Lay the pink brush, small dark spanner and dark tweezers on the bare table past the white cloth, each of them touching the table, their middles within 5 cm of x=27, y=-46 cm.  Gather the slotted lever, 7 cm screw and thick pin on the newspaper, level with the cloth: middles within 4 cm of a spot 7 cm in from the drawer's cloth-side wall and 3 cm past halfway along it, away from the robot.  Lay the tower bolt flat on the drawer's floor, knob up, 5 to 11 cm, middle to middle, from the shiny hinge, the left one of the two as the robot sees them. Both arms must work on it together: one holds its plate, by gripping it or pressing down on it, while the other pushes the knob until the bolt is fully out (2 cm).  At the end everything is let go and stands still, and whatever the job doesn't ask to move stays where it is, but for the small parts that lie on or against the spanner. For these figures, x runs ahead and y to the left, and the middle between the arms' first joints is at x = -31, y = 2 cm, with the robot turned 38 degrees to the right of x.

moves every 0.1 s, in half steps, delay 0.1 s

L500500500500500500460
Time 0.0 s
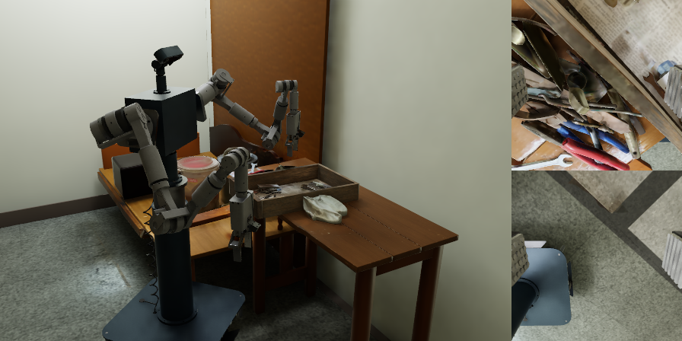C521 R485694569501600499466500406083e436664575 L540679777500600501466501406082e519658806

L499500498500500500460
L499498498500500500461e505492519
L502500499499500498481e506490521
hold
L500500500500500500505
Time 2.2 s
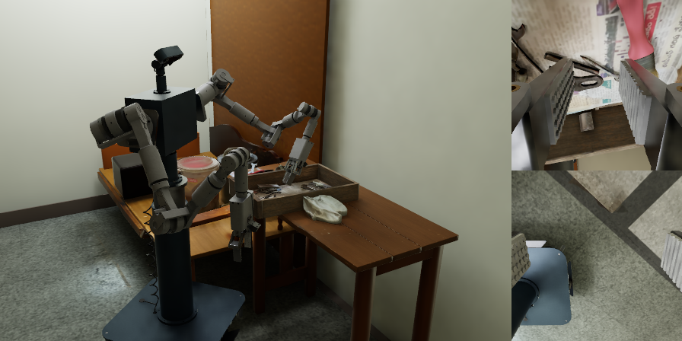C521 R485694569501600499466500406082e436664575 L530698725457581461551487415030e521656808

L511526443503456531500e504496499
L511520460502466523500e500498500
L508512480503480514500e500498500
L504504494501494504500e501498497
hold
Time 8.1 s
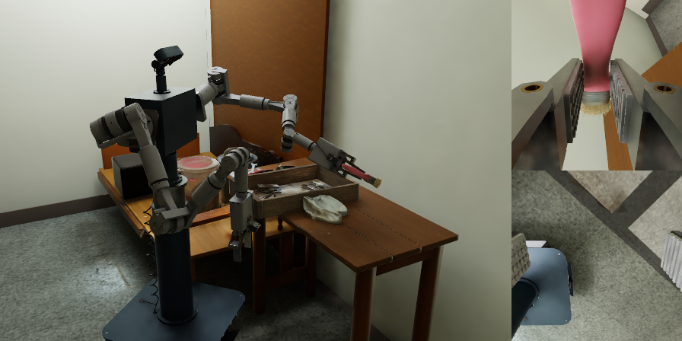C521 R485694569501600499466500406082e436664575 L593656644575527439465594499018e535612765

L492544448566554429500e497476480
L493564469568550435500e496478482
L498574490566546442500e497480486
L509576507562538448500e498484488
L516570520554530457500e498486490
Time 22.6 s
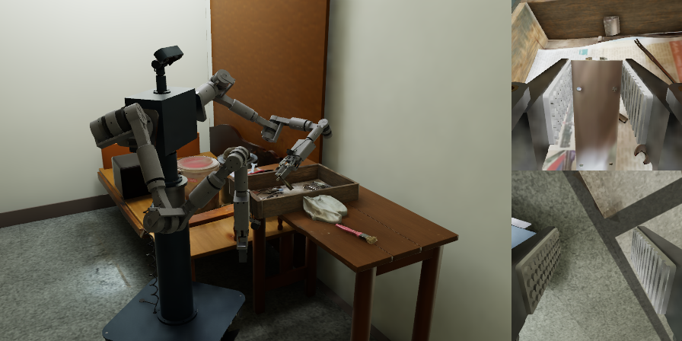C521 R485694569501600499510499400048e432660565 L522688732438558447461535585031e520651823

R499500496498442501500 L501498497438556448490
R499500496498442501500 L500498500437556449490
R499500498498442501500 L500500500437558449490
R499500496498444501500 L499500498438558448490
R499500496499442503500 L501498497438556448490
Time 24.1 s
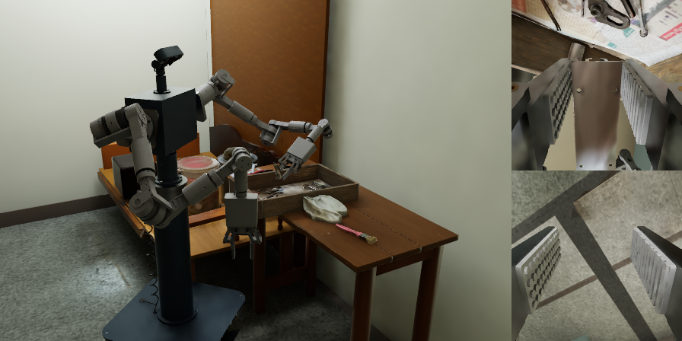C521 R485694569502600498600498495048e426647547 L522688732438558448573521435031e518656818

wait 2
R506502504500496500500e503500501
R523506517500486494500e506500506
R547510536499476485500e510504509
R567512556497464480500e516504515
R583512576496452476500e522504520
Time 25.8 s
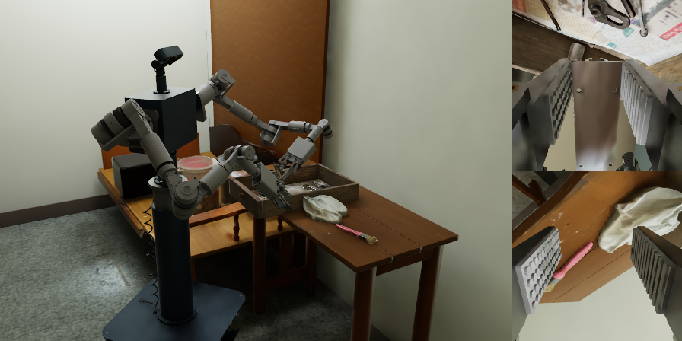C521 R525681667562564546478459588049e444647565 L522688732438558448574521435031e518656818

R452452643498448465500e521494522
R451462611498460471500e518494519
R459472581501472478500e513496512
R473486544500482487500e506496506
R490494514499494496500e503498501
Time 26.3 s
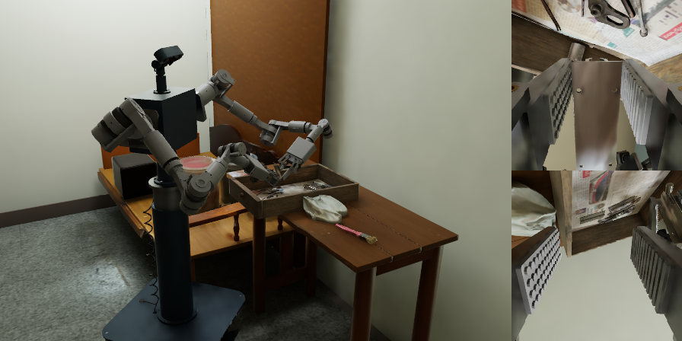C521 R516673690558551563445468577049e448646569 L522688732438558448574521435031e518656818

hold
hold
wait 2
R498502530500492494500e505506513
R494504596501476480500e520512548
R484504638501468474500e530514572
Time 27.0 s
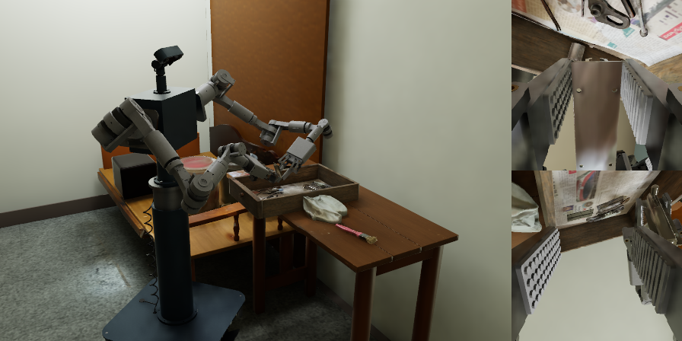C521 R515673700556547568437472572049e449646573 L522688732438558448574521435031e518656818

R479506612501474478500e524510561
R486502550501488491500e510504526
R498502507
hold
hold
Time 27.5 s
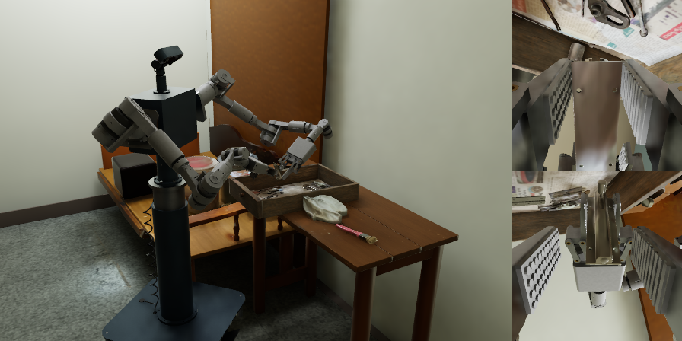C521 R512673714552542575426478564049e453649583 L522688732438558448574521435031e518656818

hold
R513500519501502497500e499514522
R534500553507508495500e497536561
R531498561509508497500e495538568
R510500533506502500500e495520534
R501500508
hold
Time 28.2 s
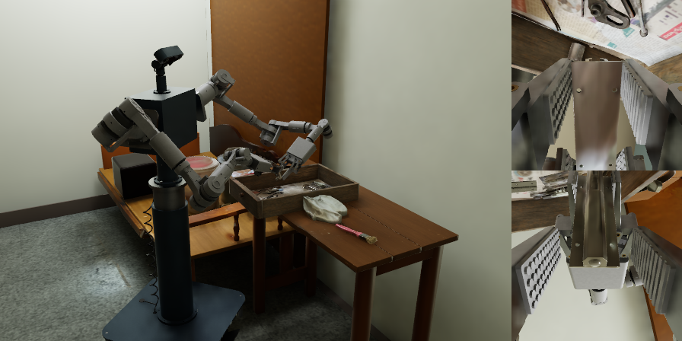C521 R518673723556537574428478566049e452654592 L522688732438558448574521435031e518656818

hold
hold
R499500498500500500460
R500500500500500500460
R500500500500500500463
R500500500500500500469
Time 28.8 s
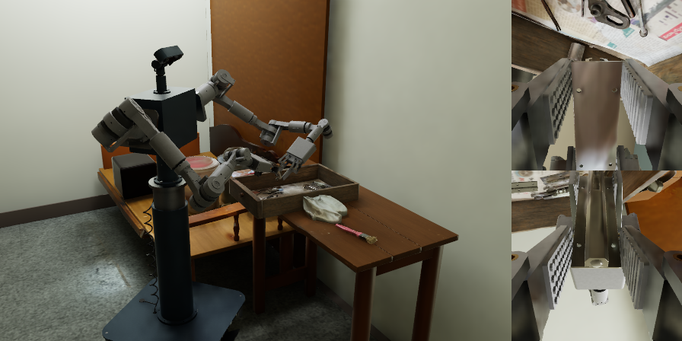C521 R518673723556537574428478566032e452654592 L522688732438558448574521436031e518656818

R500500500500500500469
R500500500500500500469
L501500502500500500520
L500500500500500500520
L500500500501500502517
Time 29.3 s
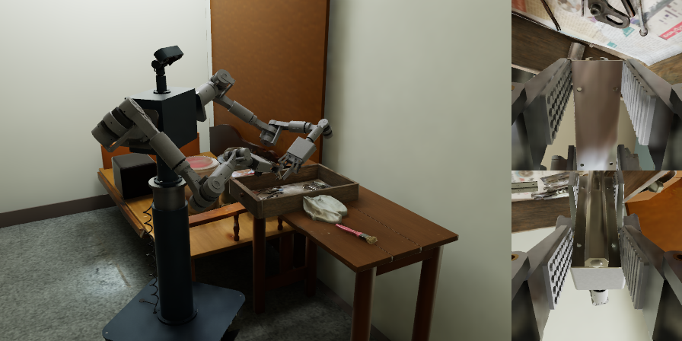C521 R518674723556538574428478566032e452654592 L522688732438558447574521436047e518656818

L500500500501500502505
hold
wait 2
L512494509e505494502
L532480524e515480507
L535474526e517476506
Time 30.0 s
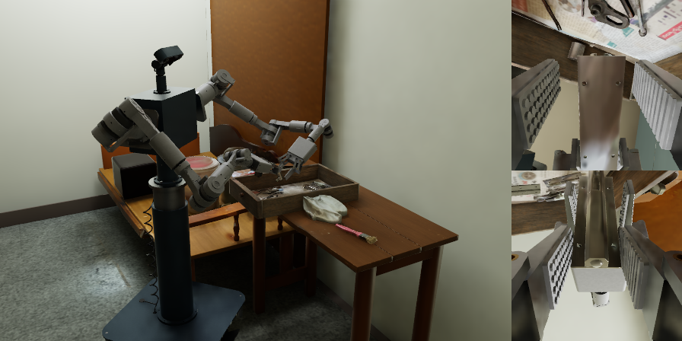C521 R518674723556538574429478566032e452654592 L525686735437557448573522435049e519655818

L519486510e508488504
L504496501
hold
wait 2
L514512510512496493500e505488509
L548536532539486477500e520462520
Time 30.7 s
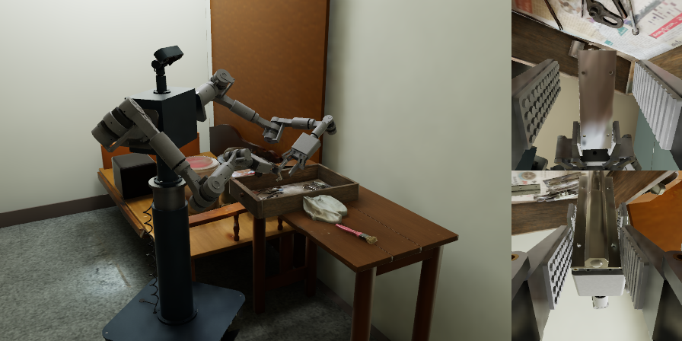C521 R518674723556538574429478566032e452654592 L529685737439560449575522437049e522650820

L575546549553480466500e529442528
L565530544539484473500e525450521
L529508521515494488500e510478509
L506500504
hold
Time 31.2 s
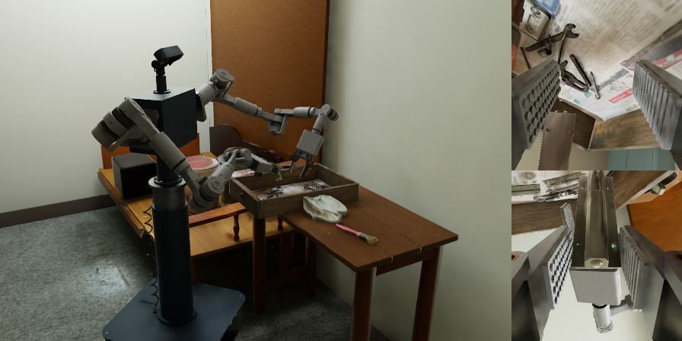C521 R518674723556538574429478566032e452654592 L541691744457582463585523453049e526641824

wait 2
L532524523517492488500e505484509
L597560569543474461500e514454527
L609556582546474456500e514448531
L550522544520490480500e507472514
L508502510
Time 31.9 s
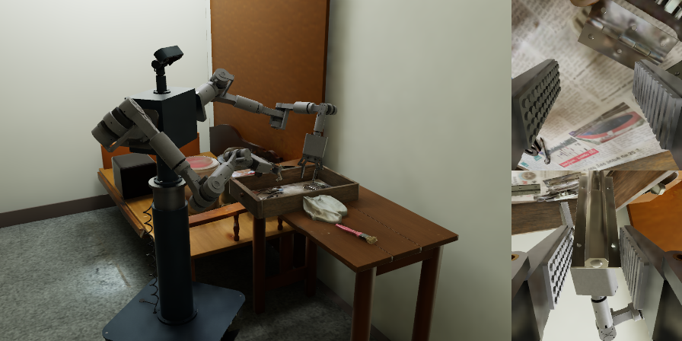C521 R518674723556538574429478566032e451655592 L557701757482597481595512471049e528635828

hold
hold
hold
R500500500524516530490 L500500500507464508460
R500500500546532562490 L500500500514426514460
R498500501552534568490 L502500499514420516462
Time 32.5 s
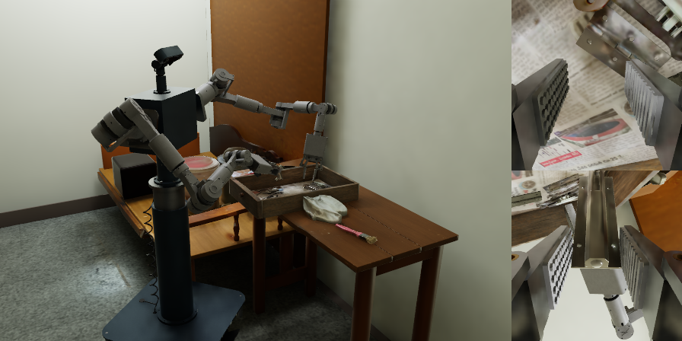C521 R519675722557538573445451568032e447660595 L557701757482597481598518500018e528634828

R498500501552534568490 L499500498514422516482
R498502501552534568490 L499500498516420515500
R499498503552534568490 L500500500514420516500
R499500503552534568490e459532545 L500500500514420514500
R499498503552534568490e466524540 L500500500516422513500
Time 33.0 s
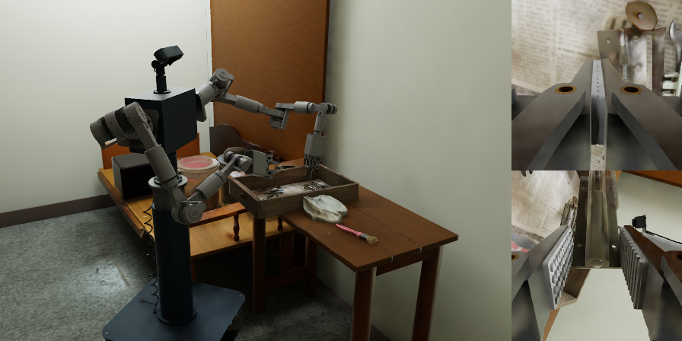C521 R518675723556538573523408531032e431675611 L557701757482597481557526578000e528635827

R498500501552532566490 L499500498514422516500
R501500502552534566490 L499498498514420516500
R501500502552534568490e465514549 L500500500514420516500
R499496503552534568490e473508537 L500500500514420516500
R498500501550532567490 L500500500514420516500
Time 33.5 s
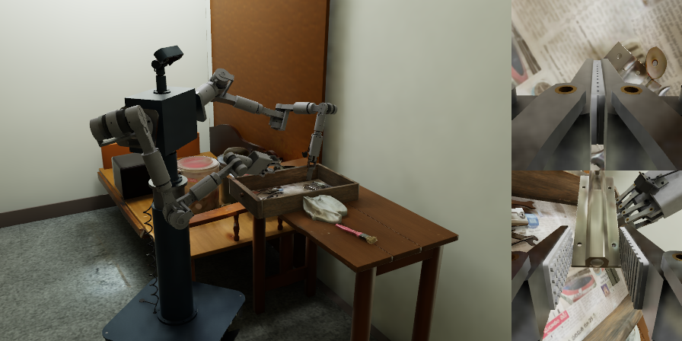C521 R518675723556539573574436478032e422680622 L557701757482597481487517598000e528636827

R499498503552534566490 L500500500514422514500
R501498502552534568490e499500498 L500500500516422515500
R500498500552532566490e506500487 L499500498514420516500
R499500498526518535490 L499502498507456508500
R498502501502502506490
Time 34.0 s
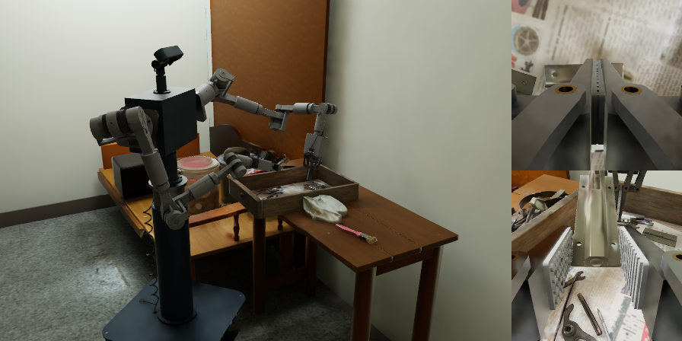C521 R518675723556538574580500440032e419681626 L557701756482596481427500569000e527637826

hold
hold
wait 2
R502502510e506498498
R504512535499498504490e530488493
R507526561497496510490e557474488
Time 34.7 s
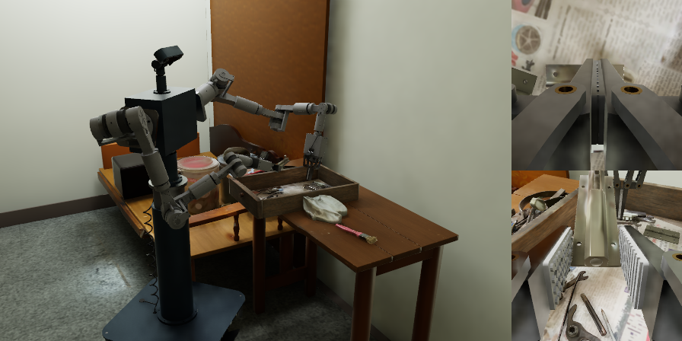C521 R518675726555539574580502440032e424678626 L557701756482596481427500569000e527638826

R513542572493494511490e580458486
R522556566489496510490e592444484
R536564546486502509490e594432485
R550562520485506505490e589428487
R561556497484508502490e576428492
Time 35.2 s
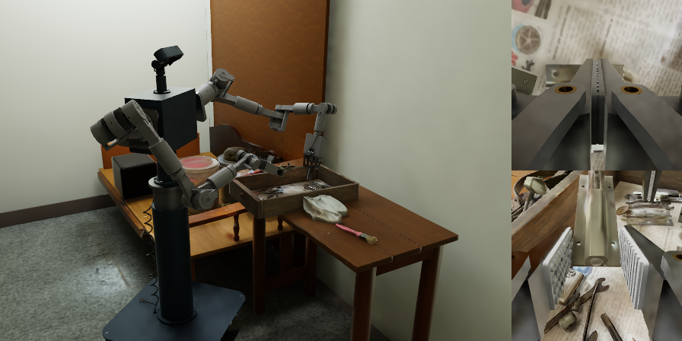C521 R526691741550551570579506439032e443666623 L557701756482596481427500569000e527638826

R558540485485508499490e558440496
R538520486491506499490e533462498
R515504495e513484500
hold
hold
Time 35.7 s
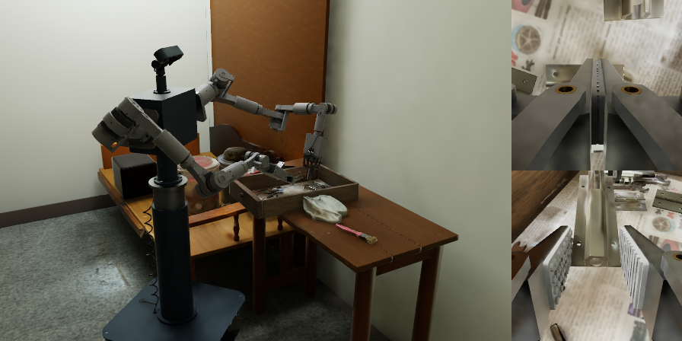C521 R534696738554555564576501435032e454655622 L557701756482596481427500569000e527638826

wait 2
R510520498497504503490e505494509
R527558492493508509490e513478523
R530562489491508510490e515476524
R514530493495504504490e507488512
hold
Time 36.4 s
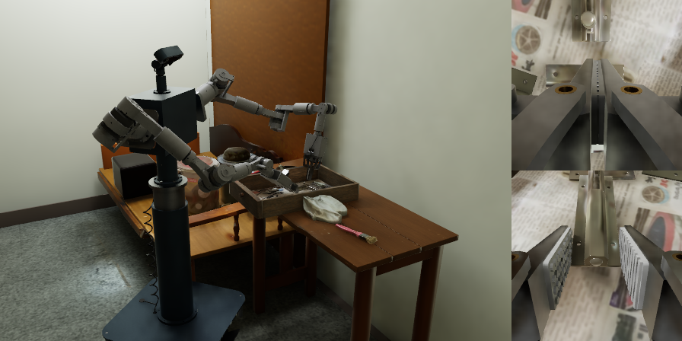C521 R539706736554561558573501431032e455652625 L557701756482596481427500569000e527638826

hold
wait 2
R499508504e498502505
R500522511e495504515
R498524511e493504515
R498512505e496502508
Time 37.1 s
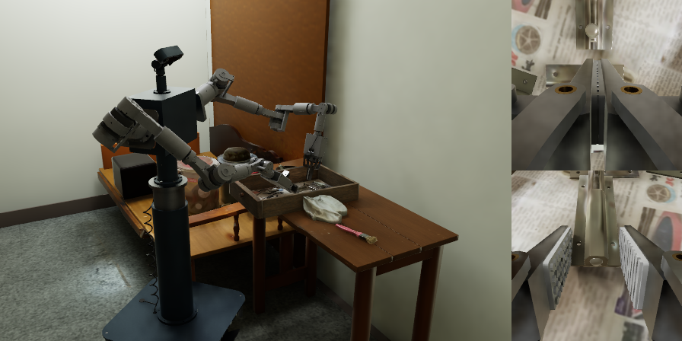C521 R539710737554561558573501431032e455652627 L557701756482596481427500569000e527638826

hold
hold
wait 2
L497512497e497506499
L490534489e492518495
L485538488e492520495
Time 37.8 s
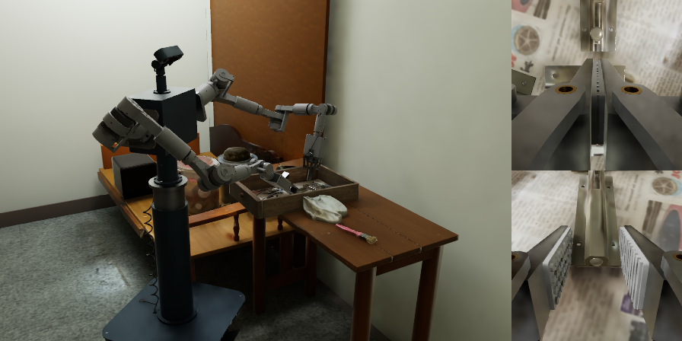C521 R539710738554561558573501431032e455653628 L557704755482597481427500569000e527639826

L491520493e495510498
L497504499
hold
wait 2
L496500495
L490500491
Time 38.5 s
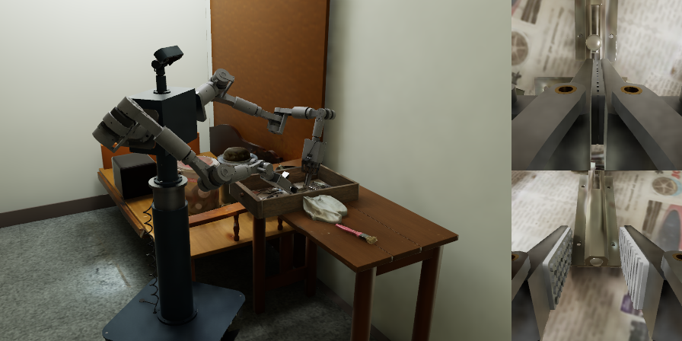C521 R539710738554561558573501431032e455653628 L555707754482596481427500569000e526641825

L490500489
L490500489
L492500490
L493500492
L493500492
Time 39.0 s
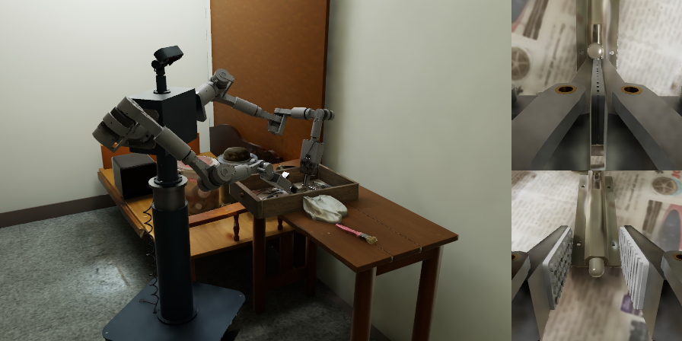C521 R539710738554561558573501431032e455653628 L553707752482597481427500568000e526642824

L494500494
L494500494
L495500493
L496498495
L494500496
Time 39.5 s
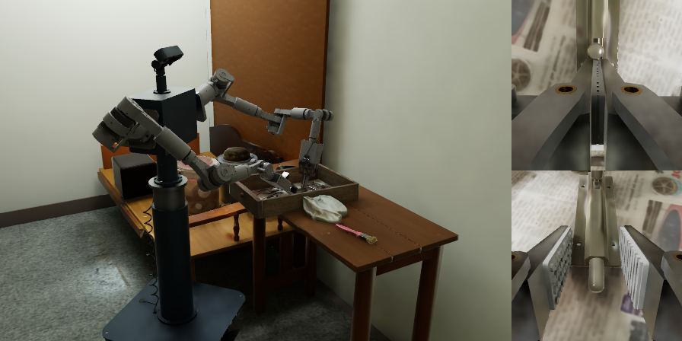C521 R539710738554561558573501431032e455653628 L551707750482597481427500568000e526642823

L496500495
L497500497
L497500497
L497500497
L497500497
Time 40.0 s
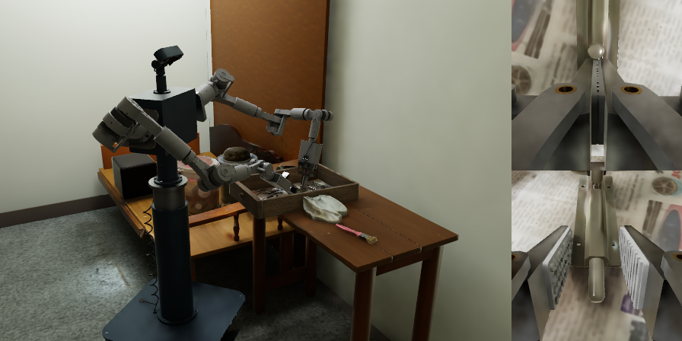C521 R539710738554561558573501431032e455653628 L550707749482597481427500568000e526642823

L496500495
L497500497
L497500497
L496500495
L494498496
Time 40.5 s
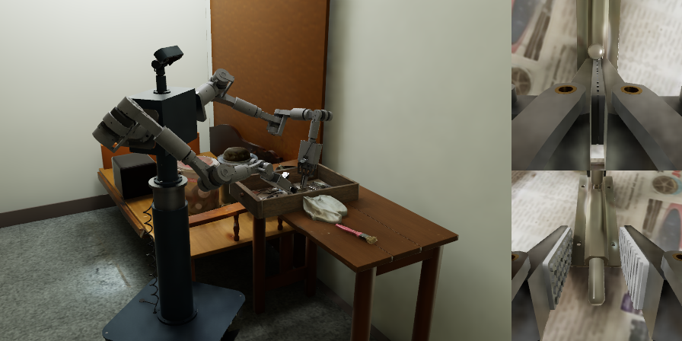C521 R539710737554561558573501431032e455653628 L550707749483597482427500568000e526642823

L496498495
L497500497
L497498497
L497498497
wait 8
L503494503e503496501
L510484511e504490505
